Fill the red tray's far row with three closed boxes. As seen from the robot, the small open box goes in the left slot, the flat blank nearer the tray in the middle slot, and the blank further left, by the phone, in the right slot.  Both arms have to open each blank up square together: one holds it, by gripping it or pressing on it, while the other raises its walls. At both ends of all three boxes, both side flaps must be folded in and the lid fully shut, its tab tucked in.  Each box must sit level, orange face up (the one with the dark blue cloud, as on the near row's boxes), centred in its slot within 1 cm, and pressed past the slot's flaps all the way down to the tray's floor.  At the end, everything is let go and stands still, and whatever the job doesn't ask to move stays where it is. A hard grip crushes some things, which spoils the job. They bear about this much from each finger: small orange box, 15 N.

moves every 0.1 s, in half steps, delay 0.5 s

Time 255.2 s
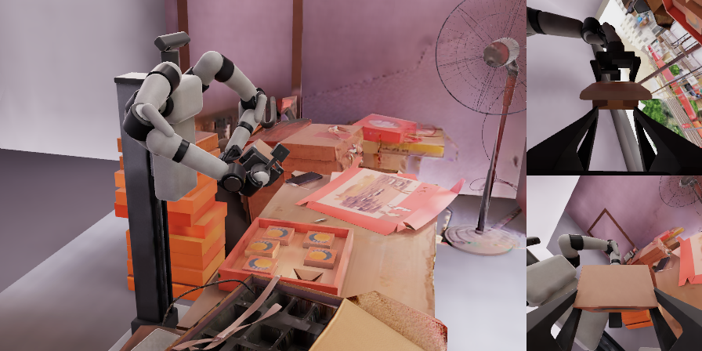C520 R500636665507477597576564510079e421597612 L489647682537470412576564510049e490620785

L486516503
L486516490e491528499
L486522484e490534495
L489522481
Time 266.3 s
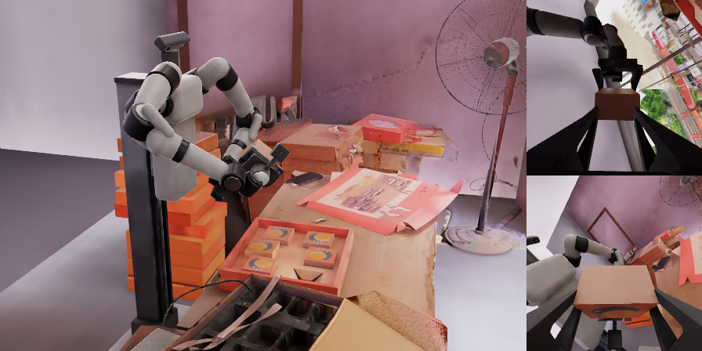C520 R500636665507478597576564510079e421598612 L485652675543460419577564509049e486636778

L513482489
L513486489
L510490492
L506490494
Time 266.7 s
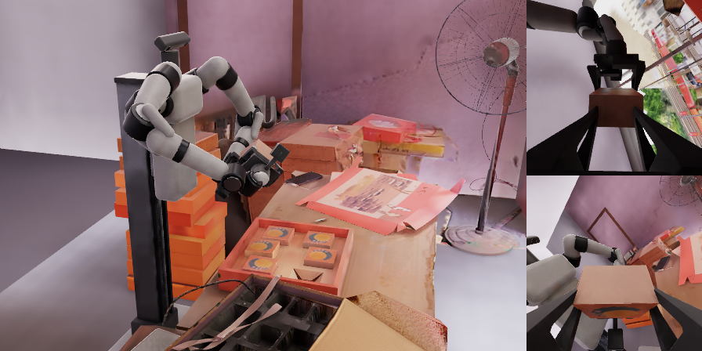C520 R500636665507478597576564510079e421598612 L489648673544460419576564510049e487635778

L498496501499502498509
L492502507499502498509e503496497
L490508512499500498506
L490510512
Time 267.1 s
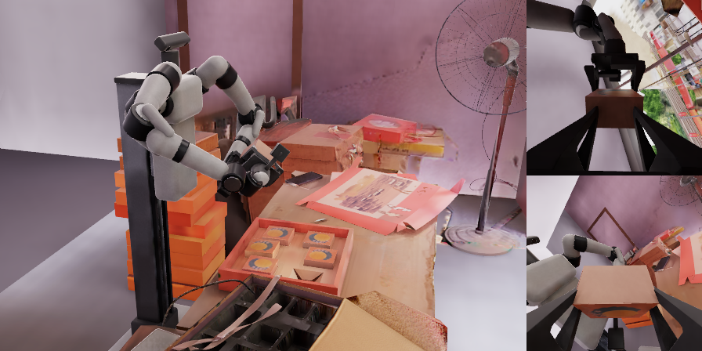C520 R500636665507478597576564510079e421598612 L491647672544461419576564511049e488634778

L493508509
L491510510
L496510508
L500506511500500500513
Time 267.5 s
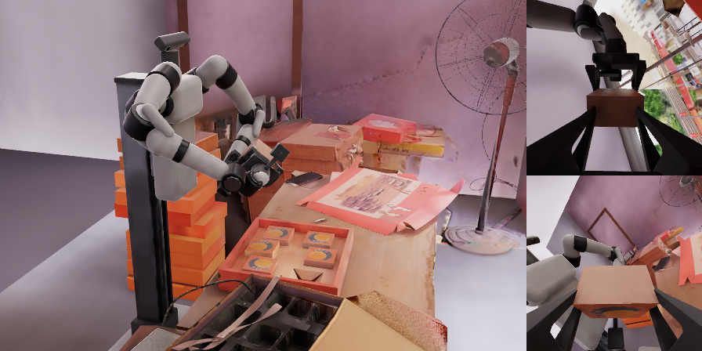C520 R500636665507478597576564510079e421598612 L490647672543461419576564510056e488634778

L498506513500500500513
L494504513502500499507
L496504512
L498504511
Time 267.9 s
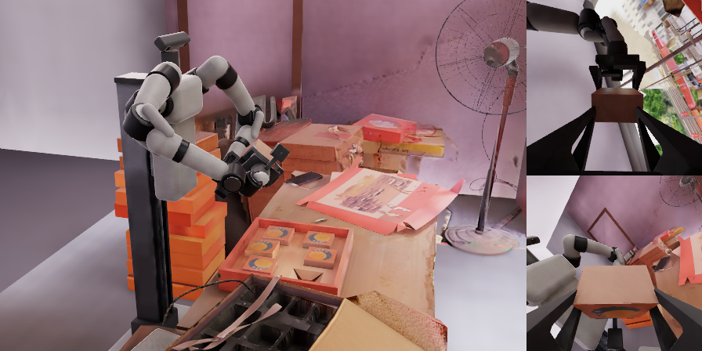C520 R500636665507478597576564510079e421598612 L488649674543460419577563509056e487634778

L498502511e489504517
L495502510e487506517
L497500510
L499500509
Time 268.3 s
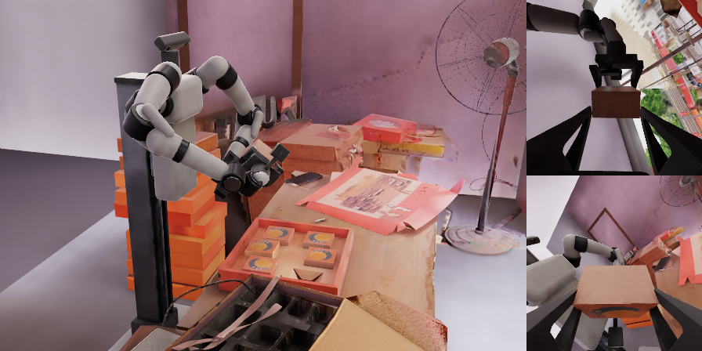C520 R500636665507478597576564510079e421598612 L487650676543461419577563510068e487634779

L496498508
L496500508
L497498510
L496498512
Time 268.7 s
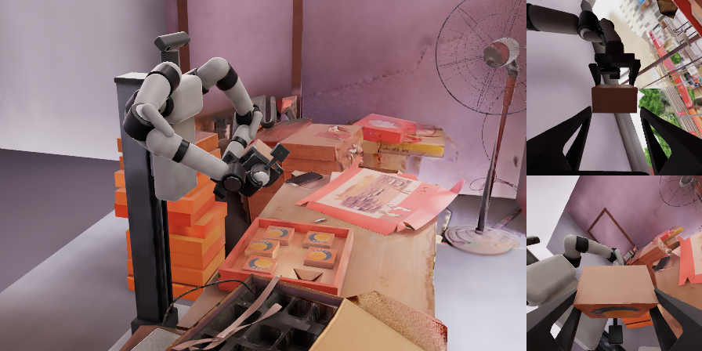C520 R500636665507478597576564510079e421598612 L487651678544462419576564511068e485635782

L495498508
L495498504
L496496501e493504509
L498496501e493504509
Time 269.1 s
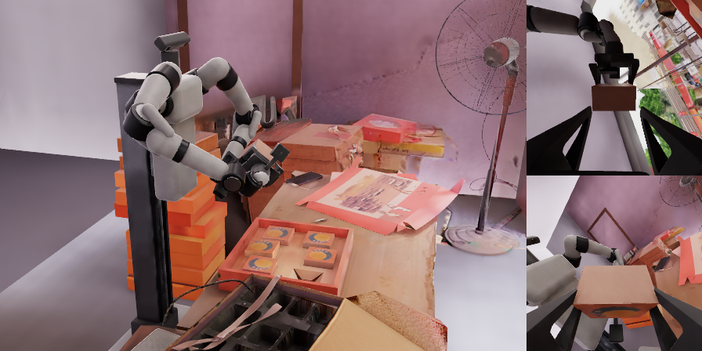C520 R500636665507478597576564510079e421598612 L487651679544462419576564511068e485634782

hold
L500496500
hold
hold
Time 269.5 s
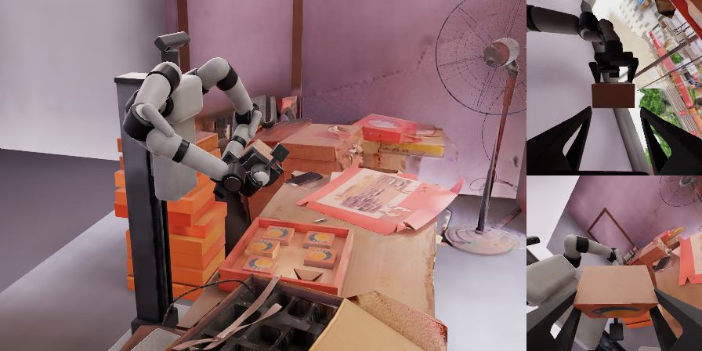C520 R500636665507478597576564510079e421598612 L486652681544462419576564511068e485634783

hold
hold
hold
hold
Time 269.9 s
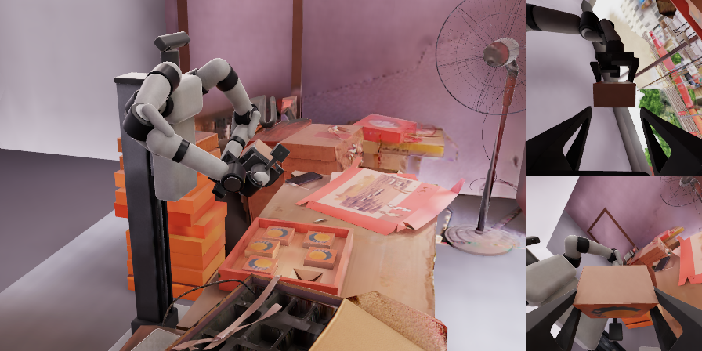C520 R500636665507478597576564510079e421598612 L486652681544461419576564511068e484635784

R505506483485506495500
R510514469472510487500
R512514457464510483500
R514510457464508483500
R517510453464508481500
R517512452463506479500
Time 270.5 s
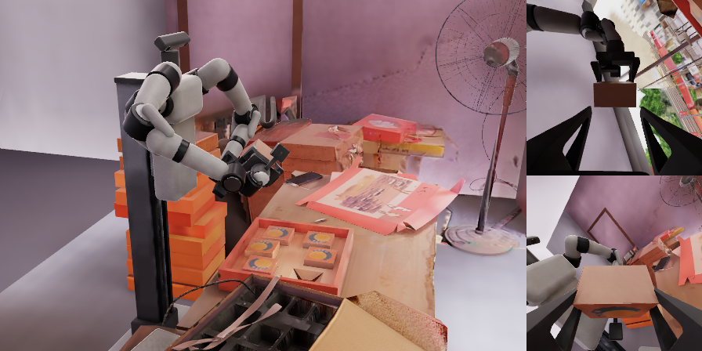C520 R500637665507479597576564509079e420597612 L486651681544461419576564511068e484635784

R517514453465502479500
R517512453465500479500
R517512453465498479500
R517512453467496478500
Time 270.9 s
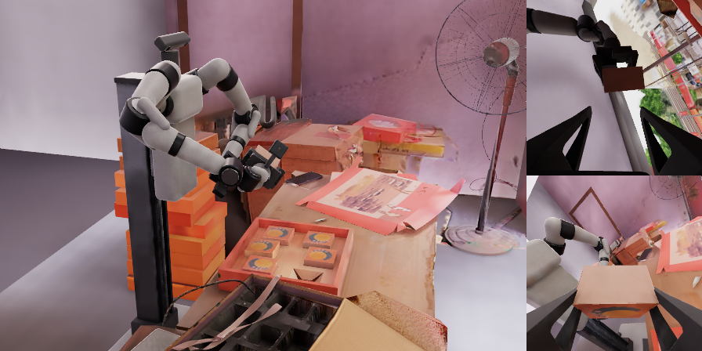C520 R502640659510500599583556492079e418593612 L486651681544461419577564511068e484635784

R517512453467496478500
R517512458469494479500
R519510459469490479500
R519510459468488477500
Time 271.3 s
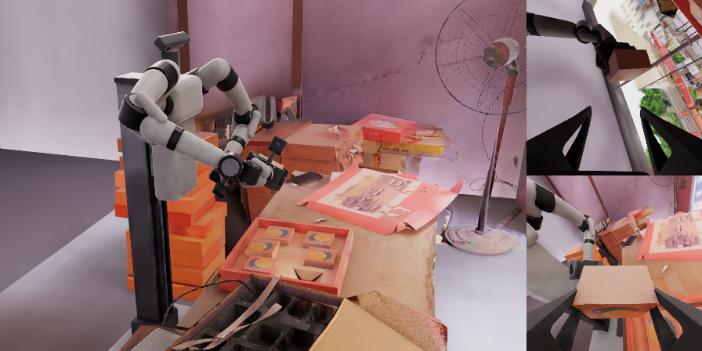C520 R504644650511523597590540480079e418590612 L486651681543461419577564511068e484635784

R518512462471486479500
R517512460471486479500
R517512460471486479500
R516514462472484480500
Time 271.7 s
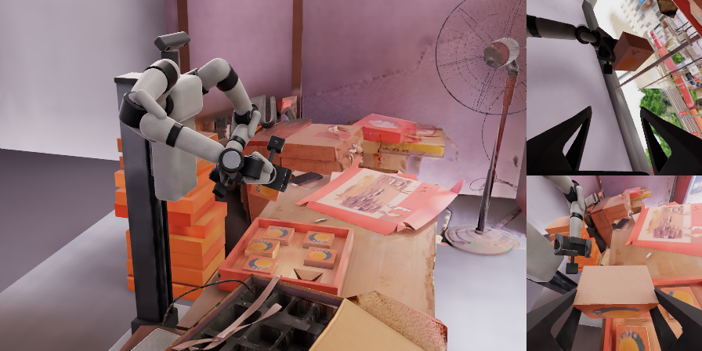C520 R506647641511543590595522478079e418589612 L486651681543461419577564511068e484635784

R518514462472484480500
R518516462472482480500
R518516462472482480500
R519516464474482480500
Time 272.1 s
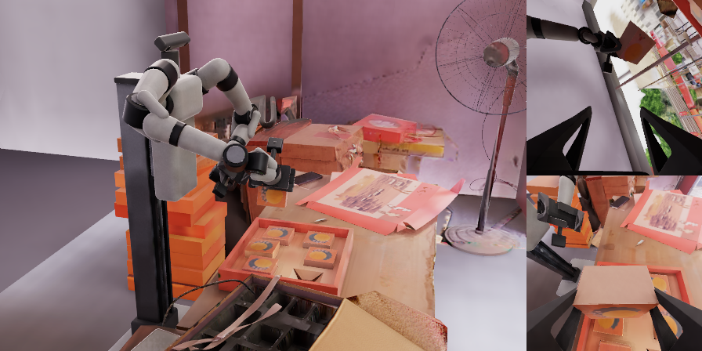C520 R509650633510560579599503486079e421590612 L486651681543461419577564511068e484635784

R517520464474480482500
R514522463475480484500
R516520467475480484500
R518520466475480484500
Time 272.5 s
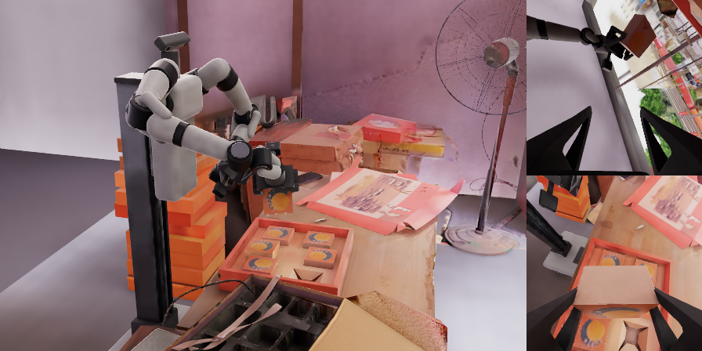C520 R511653626509573568599490498079e423591612 L486651681543461419577564510068e484635784

R518520466477478483500
R517522464477478483500
R516524467476478485500
R514524469476478485500
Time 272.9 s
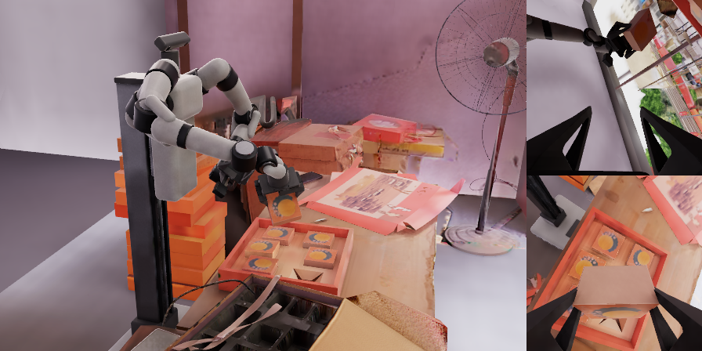C520 R514657617510585551596477519079e427594613 L486651681543461419577564510068e484635784

R515524471478478485500
R514526469478478485500
R514530469476476487500
R513530472476476487500
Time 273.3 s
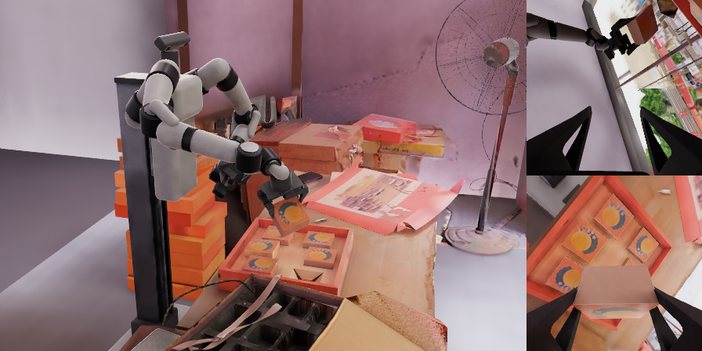C520 R516661610513592538589472537079e430596613 L486651681543461419577564510068e484635784

R515530476478476487500
R511532477478474487500
R515532482479474488500
R513536483477474489500
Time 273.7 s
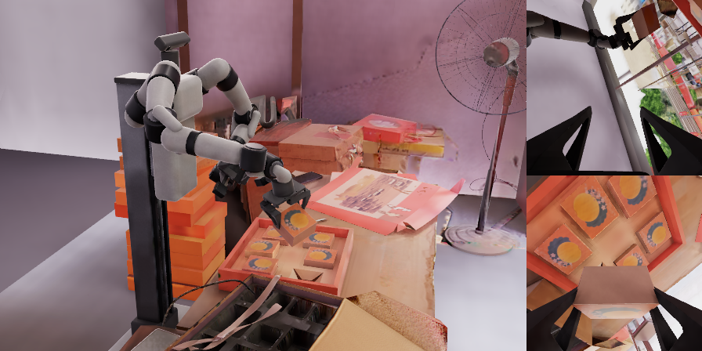C520 R519666602519596520576473559079e433601613 L486651681543461419577564510068e484635784

R514538485477472489500
R512540487479472488500
R511542490480474490500
R512540491480474490500
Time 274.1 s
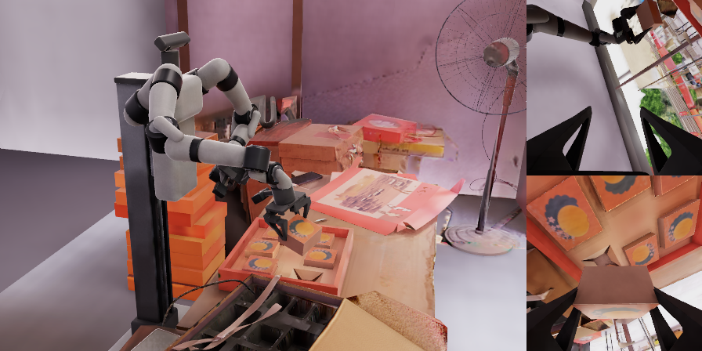C520 R522670595525597507564478574079e434607613 L486651681543461419577564510068e484635784

R508524497487484494500
R503524501490486495500
R504524492485484493500
R500528494485484495500
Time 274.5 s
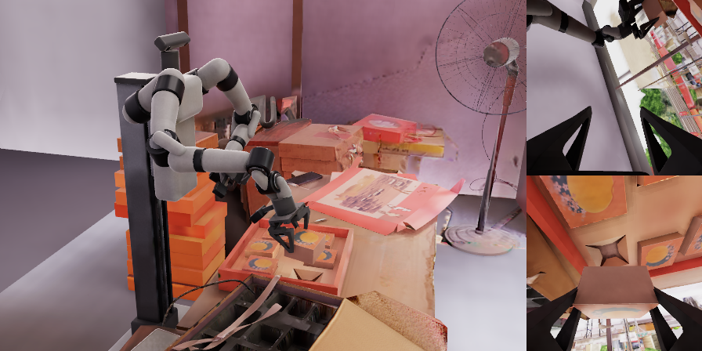C520 R524676590533594494547489588079e434616614 L486651681543461419577564510068e484635784

R495522498491492499500
R496514499e499488496
R499512498e501484497
R497510492
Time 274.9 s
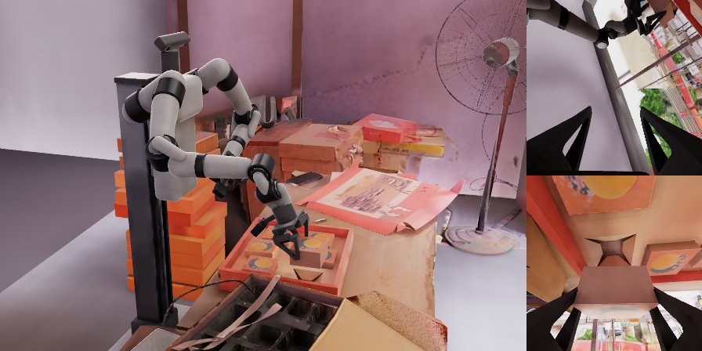C520 R527682588541590488532499595079e433620615 L486651681543461419577564510068e484635784

R500504489
R501506496
R499512496
R498512501
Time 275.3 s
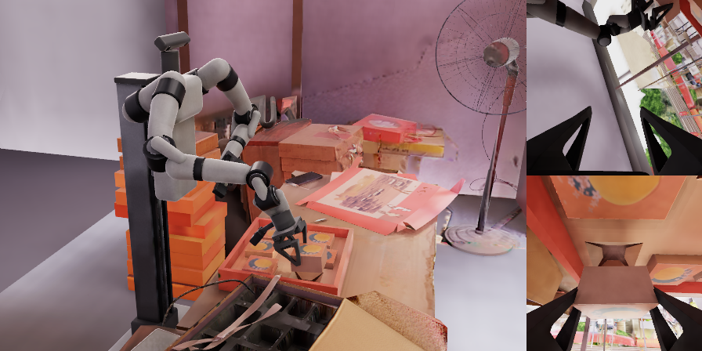C520 R527687589543589485526503596079e431620615 L486651681543461419577564510068e484635784

R499510504e504490501
R499506504e504490501
hold
R502494493
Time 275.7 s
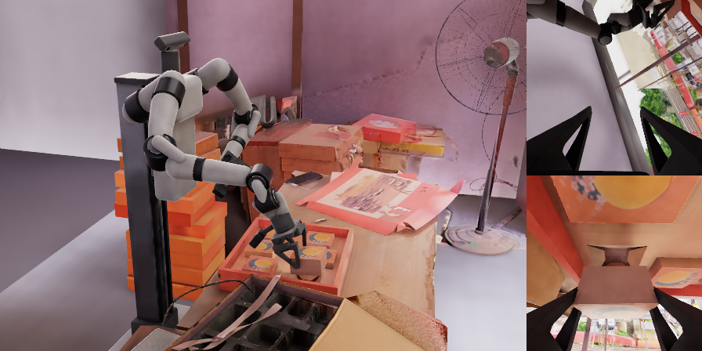C520 R527688587543589484527504596079e431619615 L486651681543461419577564510068e484635784

R502494493
R501496496
hold
hold
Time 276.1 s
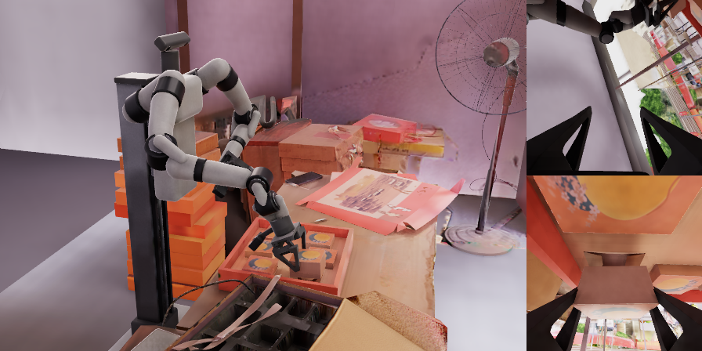C520 R526691588542590485526504596079e432619615 L486651681543461419577564510068e484635784

hold
hold
R493510498501502502500
R488520496501506502500
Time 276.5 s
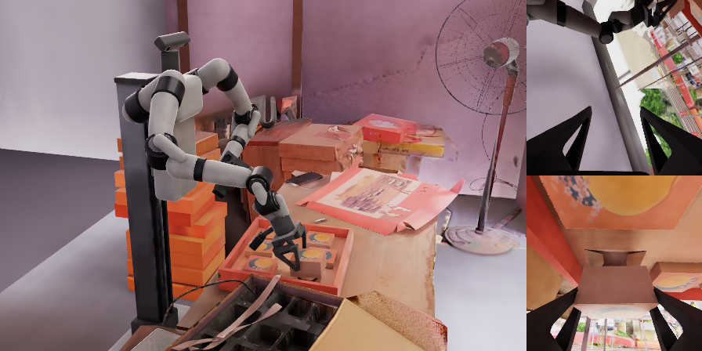C520 R527690588542589485527504596079e432619615 L486651681543461419577564510068e484635784

R489528498501506502500
R489532500
R490530502
R492524507
R490520514
R487518517e488492496
R486512515e487490494
R483510512
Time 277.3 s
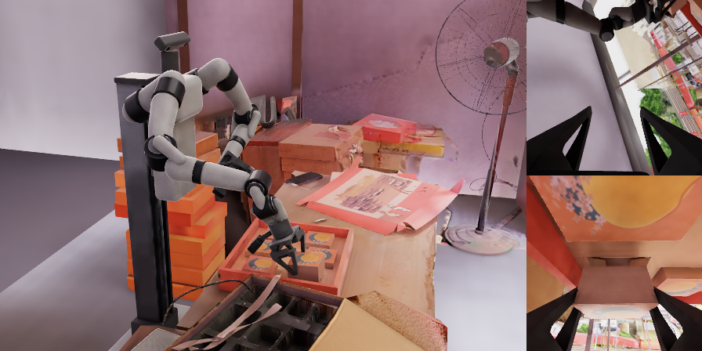C520 R525693587542589484530503595079e431620615 L486651681543461419577563510068e484635784

R489510510503498508500
R490518508509498512500
R497520503511500513500
R503516503510500509500
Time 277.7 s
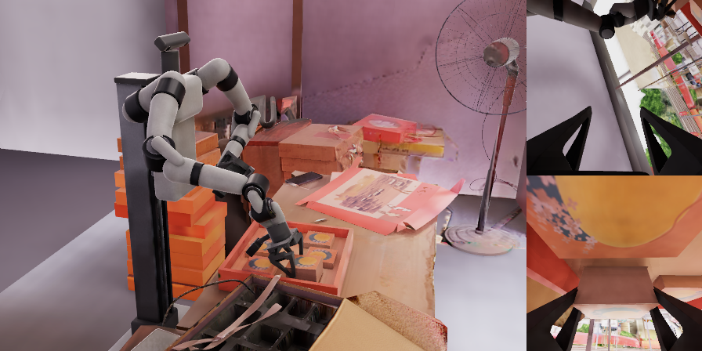C520 R524695588542589484530503595079e430620615 L486651681543461419577563510068e484635784

R503516503506498506500
R503514503504498505500
R503514503
R505514502
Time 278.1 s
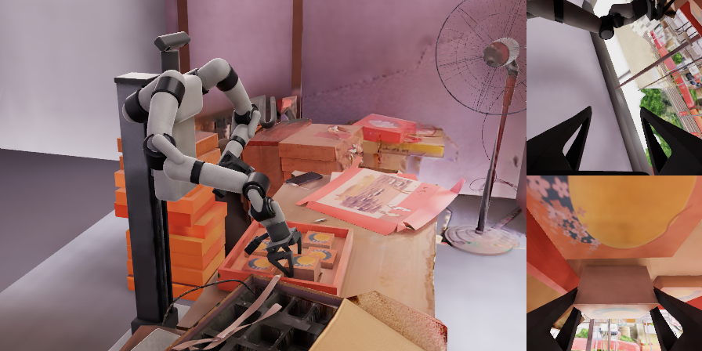C520 R523695588539591487530501595079e431619615 L486651681543461419577563510068e484635784

R503512501e517486507
R499512504e511486502
R495508504
R498506505
